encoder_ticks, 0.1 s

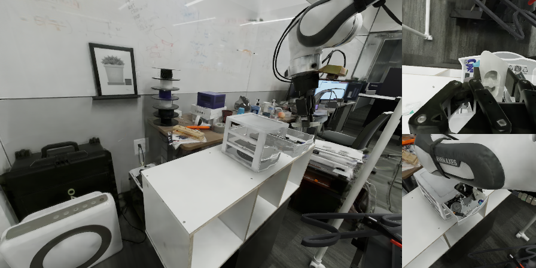R joints 30 5 -39 -119 -3 104 -14, 461 -91 209, -33 -3 -95, -9 100 0, 35. Camera 274 548 363, 71 -59 -38, -61 -79 8
2384,2102,1605,696,2015,3236,1889,35

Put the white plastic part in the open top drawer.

2383,2108,1605,699,2018,3236,1885,1
